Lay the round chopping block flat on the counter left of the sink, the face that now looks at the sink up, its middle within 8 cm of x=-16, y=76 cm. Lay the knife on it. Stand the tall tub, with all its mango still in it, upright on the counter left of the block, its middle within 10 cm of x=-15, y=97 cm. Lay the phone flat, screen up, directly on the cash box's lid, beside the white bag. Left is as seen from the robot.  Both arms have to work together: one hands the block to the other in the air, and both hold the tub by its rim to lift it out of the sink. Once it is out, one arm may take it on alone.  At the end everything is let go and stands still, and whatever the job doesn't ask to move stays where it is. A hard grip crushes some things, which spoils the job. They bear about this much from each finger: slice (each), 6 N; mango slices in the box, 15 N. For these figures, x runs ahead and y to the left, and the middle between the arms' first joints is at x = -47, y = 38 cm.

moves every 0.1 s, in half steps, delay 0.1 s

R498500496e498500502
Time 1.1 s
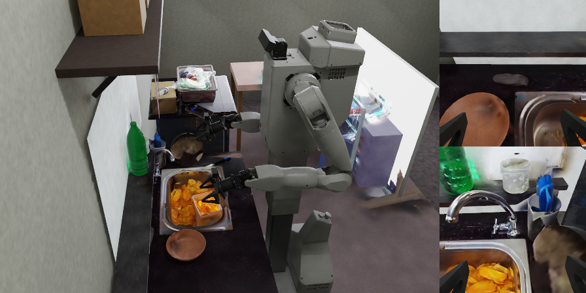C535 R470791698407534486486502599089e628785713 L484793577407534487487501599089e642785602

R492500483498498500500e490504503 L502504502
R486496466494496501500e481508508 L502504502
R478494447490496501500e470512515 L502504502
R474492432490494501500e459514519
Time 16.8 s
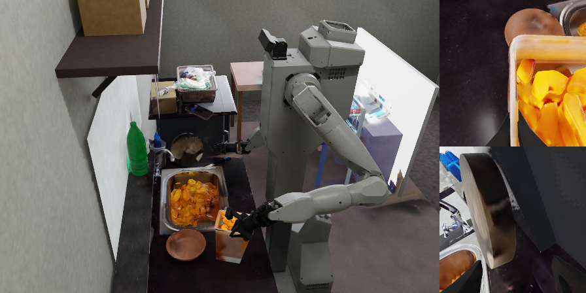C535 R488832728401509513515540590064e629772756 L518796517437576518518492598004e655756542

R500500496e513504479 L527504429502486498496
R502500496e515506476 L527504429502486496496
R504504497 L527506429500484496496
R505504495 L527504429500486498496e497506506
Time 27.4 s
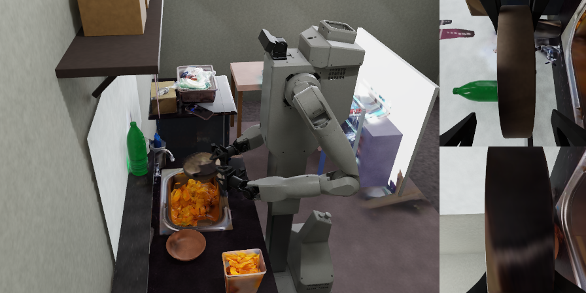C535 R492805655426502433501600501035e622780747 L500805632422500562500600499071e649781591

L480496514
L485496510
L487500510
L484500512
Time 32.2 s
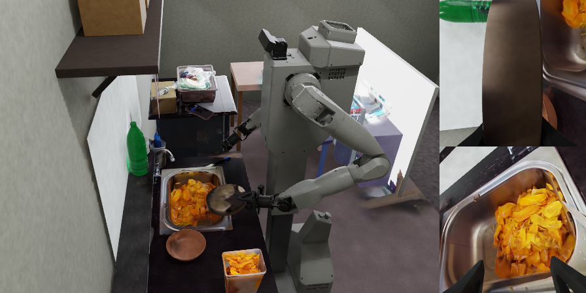C535 R498819691425556466502553585061e622762775 L529816590403516518516599499035e677759596

R505536559539500491500 L526512433500476500490
R505538561539500491500 L525516430498478500490
R504536565541502491500 L519520428498478498490
R504536565541502491500 L517520427498480498490e490510535
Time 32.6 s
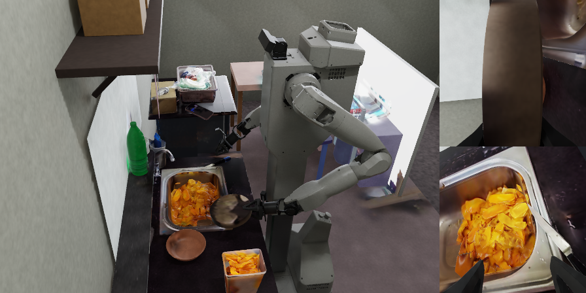C535 R498823701428566481503530595061e618760779 L534820577402518503518598501035e679757601

R504544565537500490500 L513520429498480498490e486514537
R504552567537500492500 L509522429498480500490
R505564561527502493500 L506526436498482500490
R504572549517502494500e508514483 L504528434496484500490
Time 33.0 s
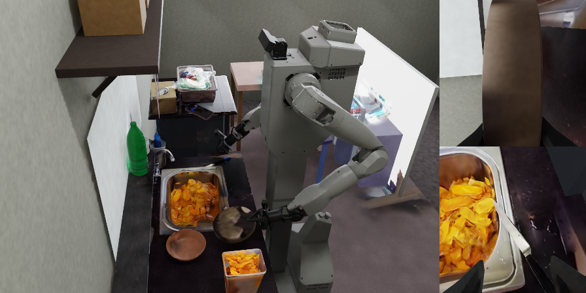C535 R498830711430572497503507600061e615760780 L538826564403522490522597503035e677759606

R504550535510502497500e515514480 L500512454498488502490
R510528519506506497500 L498518469498492504490
R511512509 L494524479498496504490
R508508513 L496532479498494502490
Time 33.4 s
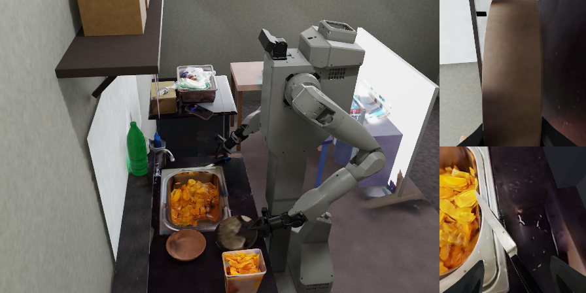C535 R498838715431573501504503600061e616762777 L539832557404523484523597504035e675762606

R507508513 L496516483e483516508
R506508515e515504490 L493506487
R507508511e520506486 L493506489497500506490
R507506505 L493510489
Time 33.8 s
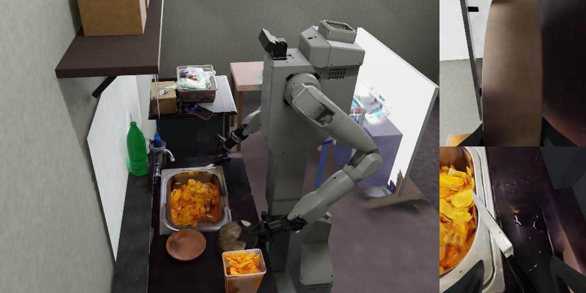C535 R498837716431573502504500600061e616762777 L540837556405524482524597505035e672764607

R506506499 L493510489
L493504491
L491504493
Re516506484 L493506493
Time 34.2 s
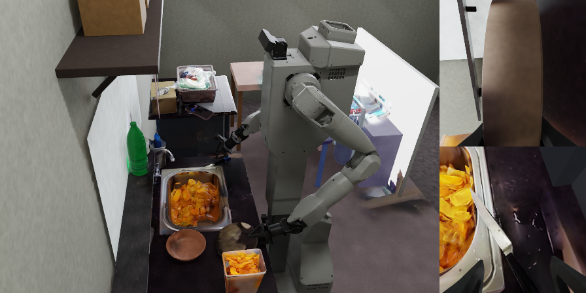C535 R498838716432573503505500600061e618763776 L540841555404523482523597505035e671766607

Re518508482 L495508491
R504502498 L495506491
R504504498 L497504492
L497502492
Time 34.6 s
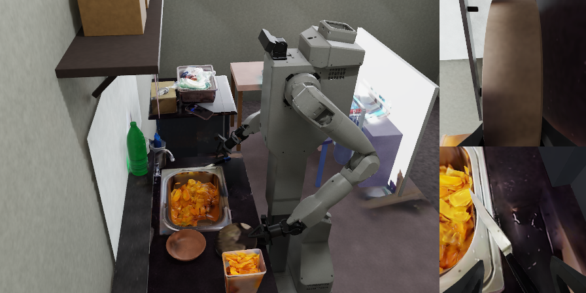C535 R498838716432573503505500600061e620764774 L539842555404521482521598504035e670767607

L497502492
L497504494
L497504494
L497502494
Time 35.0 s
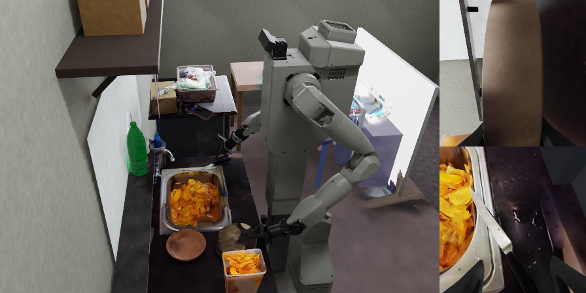C535 R499838716432573503505500600061e620764774 L539842555404521482521598504035e670767606

L498502496
L500502496
L500502496
R502516500 L504506497501498492529
R506530501 L508510497502498484529
R508544503 L518518502505498474525
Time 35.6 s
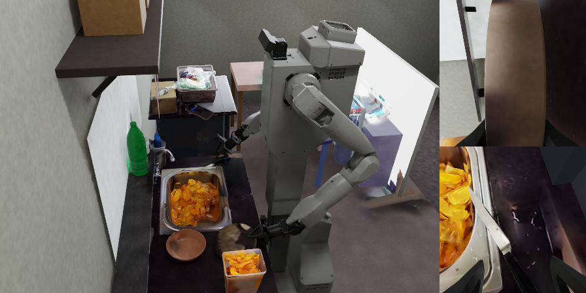C535 R499840717432573503504500600061e620764773 L538842555405524482524597504047e670767606

R508550499 L530522506505500472506
R502546500 L541522507505500476500
R498540500 L552524506504500482500
R496528498498500502486 L560522505503498488500
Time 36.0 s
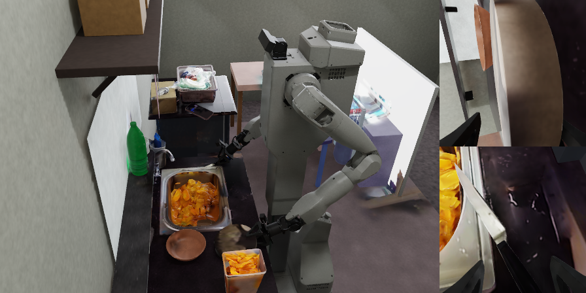C535 R501850718432574503505500600061e620766771 L540843556408536483536593506063e672765606

R496520498498500502486 L562518507501498492500
R496508498500500500460 L563510510501498494500
R500506496500500500460 L567506512503500494500
R503504494498500500467 L565488510505504491500
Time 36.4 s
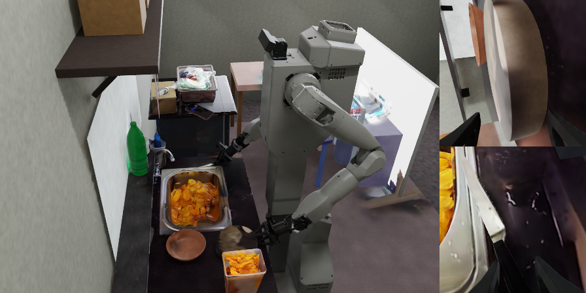C535 R499852718431573503505500600023e619767770 L548842556409537483537593506063e677760608

R503504494498500498487 L568480508508508485500e538452523
R503490494498500498487 L561470495510510485500e519468559
R503478494498500498487 L556470483510508487500
R502458496 L543476479512506487500
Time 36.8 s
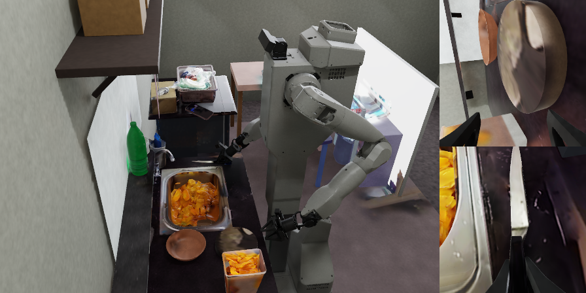C535 R500852718432573503505500600014e619767770 L555834555409540489539592507063e682753611

R499442494 L534478472513506490500
R495432489502496504490 L531476463511506491500
R496430481500494504490 L534474456509506491500
R501442460499486506490 L531476463509508489500
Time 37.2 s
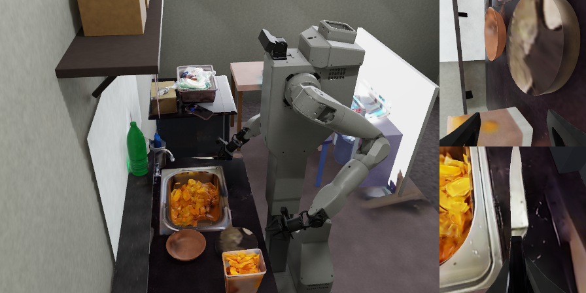C535 R500842715432573501503501600014e620764773 L560824547409542497542590512063e681753615

R501456446499478508490 L531476461509508489500
R502474434499472508490 L531474459509508491500
R498478429497470510490e479500510 L531476459509508491500
R490478432497472512490e475504507 L525496479507506491500
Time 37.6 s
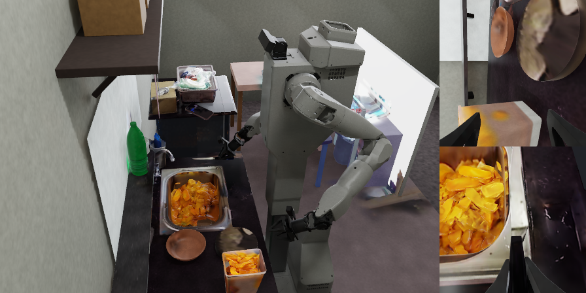C535 R502836704430571490487502599014e618762776 L563815539410543505544589515063e682753611

R492480431497472512490 L519512494503502490500
R493478429499472512490 L517524506501500490500
R490478432499472512490 L519524506503500492500
R490478432499472512490 L519522506503500492500
